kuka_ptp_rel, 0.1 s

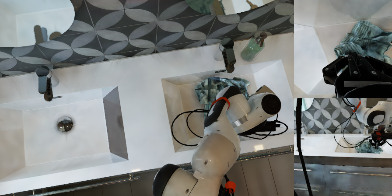R joints -4 38 -26 -101 34 142 -57, 627 -310 89, 18 -1 -98, -15 99 -3, 10. Camera 294 74 1375, 25 3 -97, 12 -99 0

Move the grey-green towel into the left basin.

PTP_REL {A1 0.66, A2 -1.53, A3 -0.70, A4 -0.15, A5 -1.24, A6 -1.48, A7 0.13}
GRIP(0.2)
